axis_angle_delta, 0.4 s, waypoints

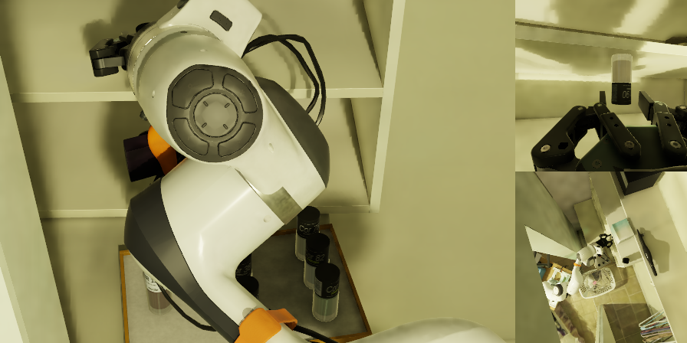R 822 -371 1062, 85 -42 -33, 44 90 -2, 47. Camera 169 65 1504, 57 -52 -63, -68 -74 -1

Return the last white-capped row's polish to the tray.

position: 1.2 -0.7 -0.8; rotation: 0.85 -0.26 0.46 1.0; gripper: 4.7
